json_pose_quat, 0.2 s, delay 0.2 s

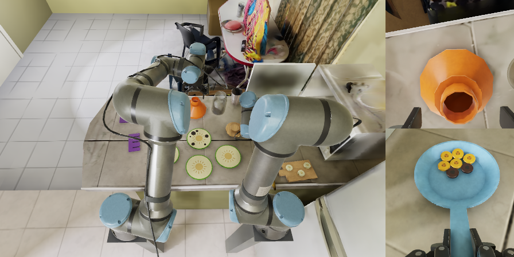R 493 -345 76, 24 -48 -84, -91 -41 -2, 25. L 640 13 114, 0 0 -100, -16 -99 0, 87. Camera -191 47 997, 57 -2 -82, -1 -100 1
{"right": {"position": [0.493, -0.345, 0.076], "rotation": [0.144, 0.806, -0.522, 0.240], "gripper": 0.025}, "left": {"position": [0.640, 0.013, 0.114], "rotation": [0.001, 0.997, -0.081, -0.002], "gripper": 0.087}}

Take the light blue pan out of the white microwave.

{"right": {"position": [0.492, -0.342, 0.064], "rotation": [0.157, 0.802, -0.518, 0.254], "gripper": 0.000}, "left": {"rotation": [0.001, 0.997, -0.081, -0.001]}}
